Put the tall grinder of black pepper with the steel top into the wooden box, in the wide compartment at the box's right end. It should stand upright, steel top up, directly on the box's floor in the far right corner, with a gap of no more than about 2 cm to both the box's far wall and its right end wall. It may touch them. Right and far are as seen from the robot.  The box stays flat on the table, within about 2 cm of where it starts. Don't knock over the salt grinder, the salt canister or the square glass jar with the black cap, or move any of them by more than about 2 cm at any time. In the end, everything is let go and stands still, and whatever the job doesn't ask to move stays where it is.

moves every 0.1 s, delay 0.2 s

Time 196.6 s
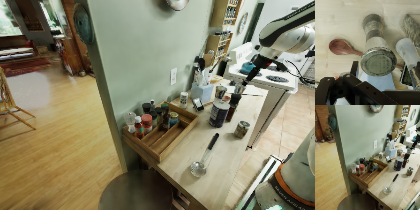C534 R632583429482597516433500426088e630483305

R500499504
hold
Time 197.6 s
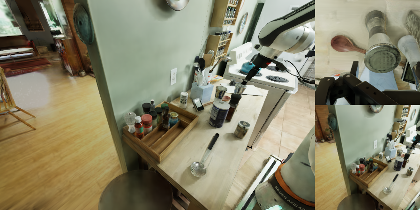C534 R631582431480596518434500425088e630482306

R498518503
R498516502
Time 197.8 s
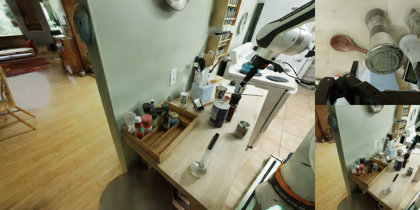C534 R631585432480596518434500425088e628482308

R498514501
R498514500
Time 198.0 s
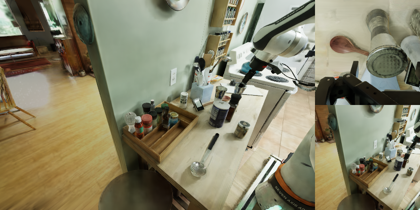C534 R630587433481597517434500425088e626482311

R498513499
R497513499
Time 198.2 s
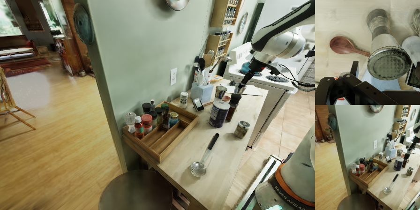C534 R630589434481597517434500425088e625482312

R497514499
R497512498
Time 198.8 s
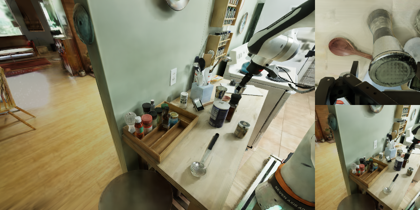C534 R630593435482597517434501425088e622482315

R498503496
R498503496
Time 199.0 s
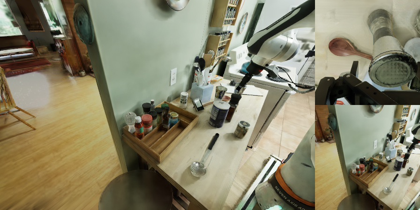C534 R630593435482597517434501425088e622483315

R499502497
R499500498
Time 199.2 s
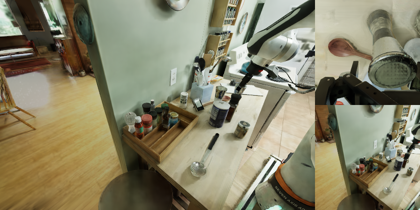C534 R630593434482597517434501425088e622483315

R499499499
R499498499
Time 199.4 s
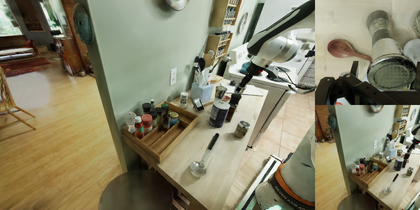C534 R630594434482597517434500425088e622483315

R499498499
R499498499
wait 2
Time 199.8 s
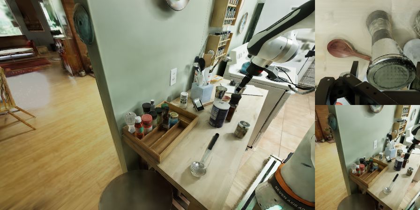C534 R630594434481597517434500425088e622482315

hold
hold
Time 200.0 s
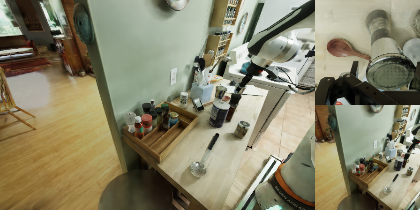C534 R629594434481597517434500425088e623482315

hold
hold
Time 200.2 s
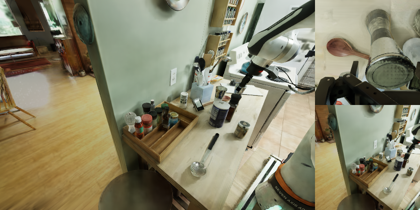C534 R629594434481597517434500425088e623482315

R501500500499500500460
R501500500499500500460
R501500500499500500460
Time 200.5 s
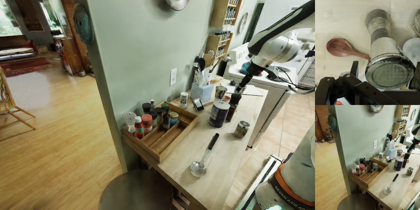C534 R629594434481597517434500425086e623482315

R501500500499500500460
R500500500499500500460
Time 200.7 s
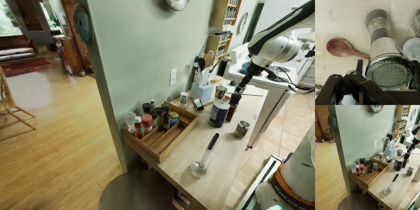C534 R629594434481597517434500425070e623482315

R500500500499500500460
R500500500499500500460
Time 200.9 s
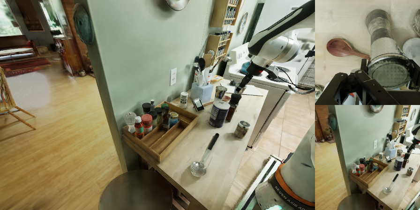C534 R629594434481597517434500425065e623482315

R500500500499500500460
R500500500
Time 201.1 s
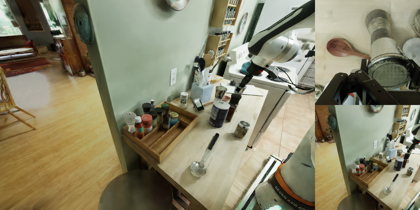C534 R629594434481597517434500425065e623482315

hold
R500500500
R500500501
R499483502
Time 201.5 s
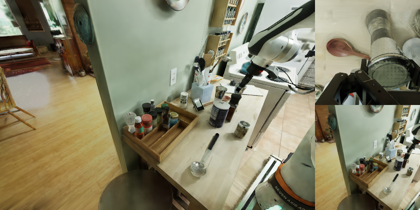C534 R629594433480597517434500425065e623482315

R497465503
R496442505
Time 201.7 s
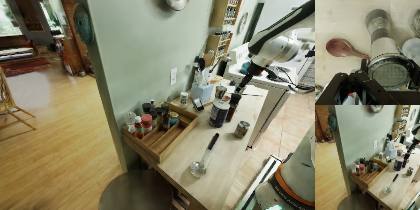C534 R629593433480597516434499425065e623482315

R494423506
R494412505503501500490
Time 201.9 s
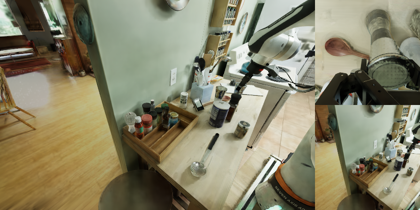C534 R629591434480597515434498425065e623482314

R495408503503502500490
R495409501503502500490
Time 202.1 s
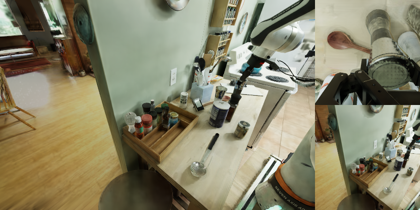C534 R627581435480597514435498424065e625482312

R495411500502502499490
R484418498502502498490
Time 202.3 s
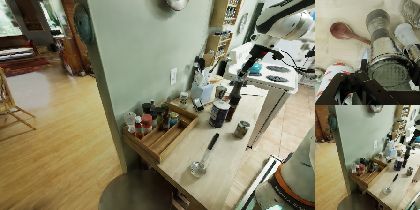C534 R626568436479597515435498424065e627482308

R473425497502503498490
R464446494502503497490
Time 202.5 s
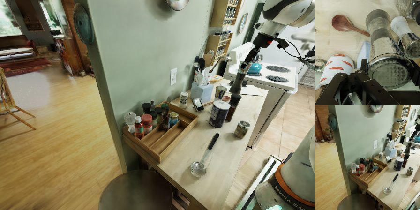C534 R624556436478596515436497423065e629482306

R460464492502503497490
R459479490501503497490
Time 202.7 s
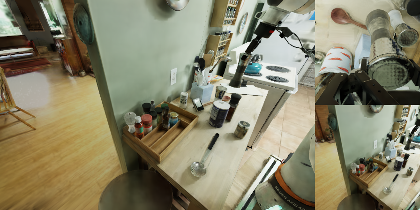C534 R619545435478596515436497423065e629482304

R471487492501503497490
R470491491502503497490
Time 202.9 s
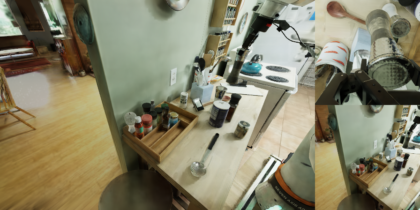C534 R612540434478596515436497423065e629482303

R467493490502503498490
R460494487502503498490
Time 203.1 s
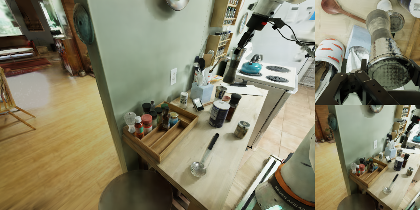C534 R606539433479597514436497423065e628482303

R468495489503503499490
R466497489503503499490
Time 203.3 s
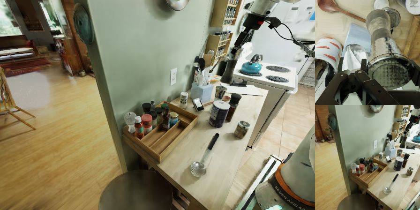C534 R601539432479597514435497424065e628482303

R465499489504503499490
R460501489505503499490
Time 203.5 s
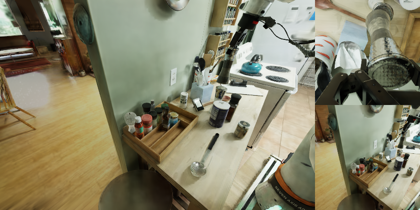C534 R595539430479597513435496424065e627482302

R467500492505503499490
R466503492505503499490
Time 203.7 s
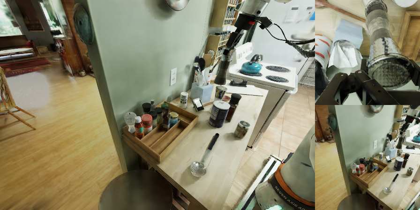C534 R590539428480597512435496424065e627482302

R465505493505503499490
R460508492506503499490
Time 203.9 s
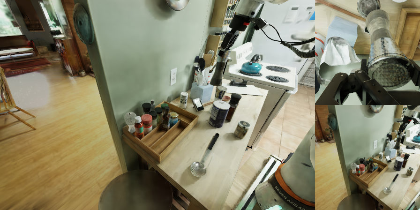C534 R584540427480597512435496424065e626482302

R467506494506503499490
R467508494506503499490
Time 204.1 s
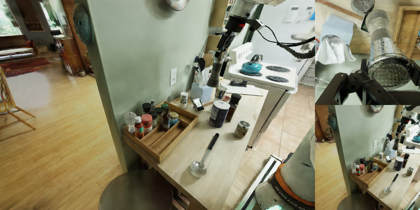C534 R579542426480597512435496424065e626482302

R466510494505503500490
R462513493505503500490
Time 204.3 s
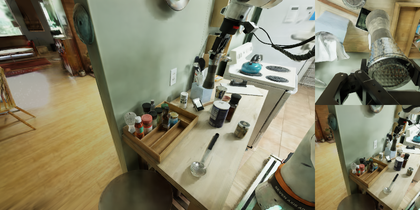C534 R572544424480597512435496424065e625482302

R469511496505503500490
R467513496505503500490
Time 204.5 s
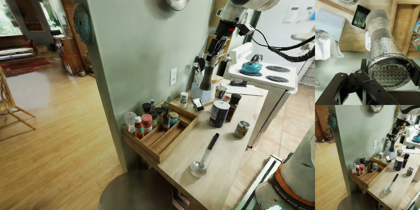C534 R568546422480597512435496424065e625481302

R465515497505503500490
R460517497505503500490
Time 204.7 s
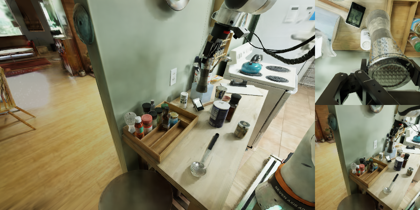C534 R562548421480597512435496424065e624481302

R467513498505502500490
R465514500505502500490
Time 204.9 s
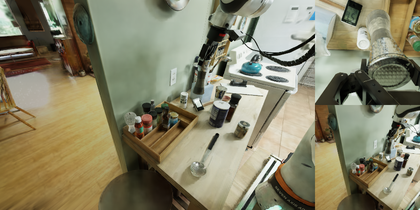C534 R558551420481597512435497424065e623481302

R463515502505503501490
R458518502505503501490
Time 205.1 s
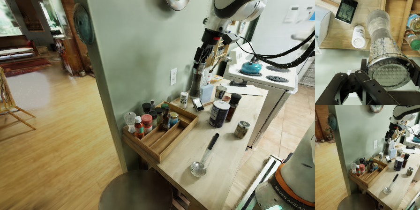C534 R552554418481597513435497424065e621481303

R465514502504503501490
R463515504504503501490
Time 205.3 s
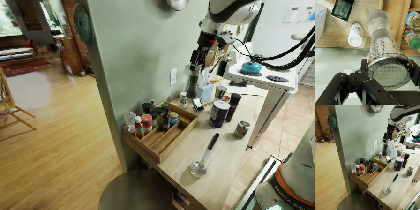C534 R548556418482597513435498424065e619481305

R461516507504503502490
R457517510504503502490
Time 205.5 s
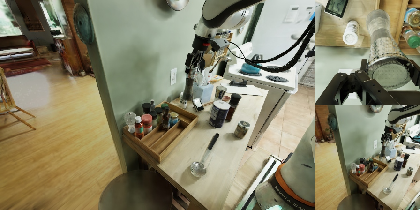C534 R543560418482598514435499424065e617481306

R463513510503502502490
R462513514503502502490
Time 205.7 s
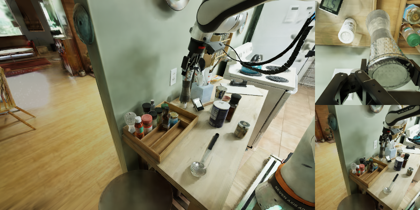C534 R538563418482597514435499424065e614481308

R460512518503503502490
R459512520504503502490
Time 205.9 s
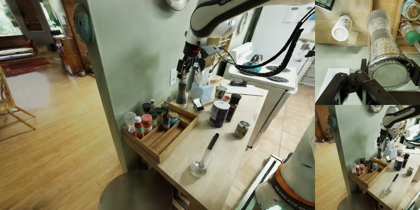C534 R533566418482598514435499424065e611481310

R462511519504503502490
R466510518503502502490
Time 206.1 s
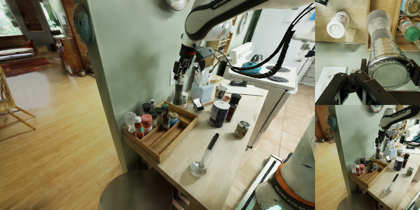C534 R528569419482597514435499424065e607482313

R471507517503502502490
R475503516503502502490
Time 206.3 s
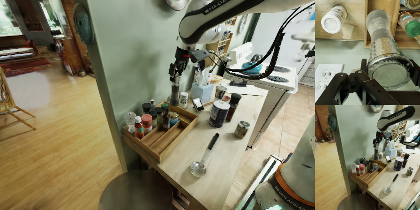C534 R524572421483597514435499424065e603483316

R478501515504502502490
R480499513504502503490
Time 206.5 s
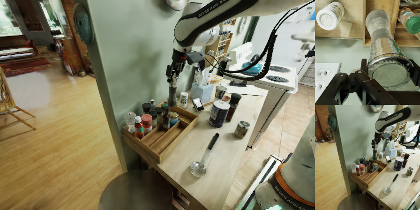C534 R521574422483598513435499424065e600484318

R482498511504502503490
R483498510503502503490
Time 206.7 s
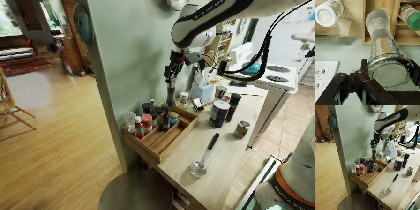C534 R519575424483598514435499424065e598484319

R484498509503502502490
R484498509503502502490
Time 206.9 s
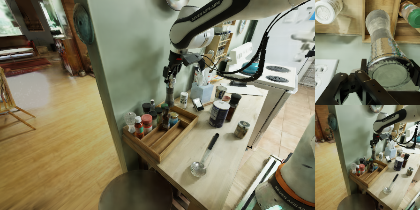C534 R517576425483597514435499424065e597485320

R486497508503502502490
R488496507503502502490
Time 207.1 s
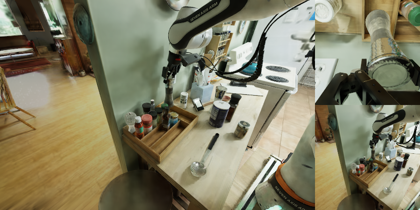C534 R516577425483597514435499424065e596485321

R490495506503502503490
R491494505503502503490
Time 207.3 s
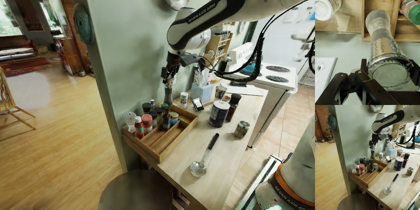C534 R515577426483598514435499424065e595486322

R492493505503502503490
R492493505503502502490
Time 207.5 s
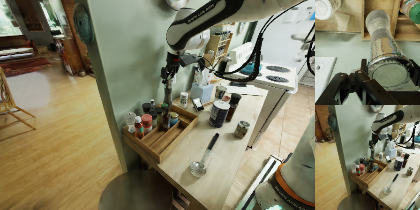C534 R515578426483598514435499424065e594486322

R494494503503502502490
R496497502
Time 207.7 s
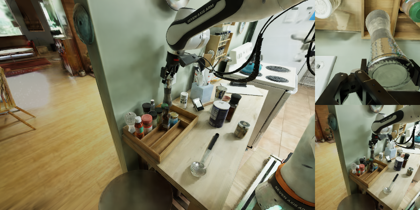C534 R514577427482597515435499424065e594486322

hold
hold
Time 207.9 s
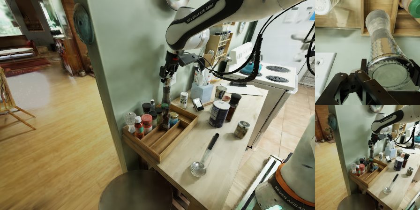C534 R513576427481597516434499425065e594486322

R503501499
R503501499
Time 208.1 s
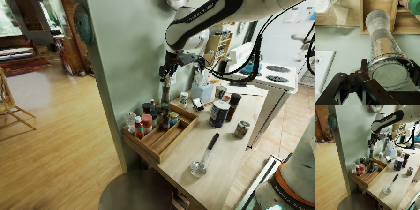C534 R512576428480597517433499425065e594486322

R503501499
R503501499
R503501499
R502500499
R502499499
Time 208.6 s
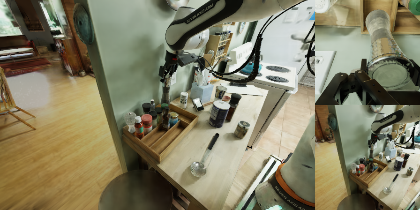C534 R512576428480597517433499425065e594486322

hold
hold
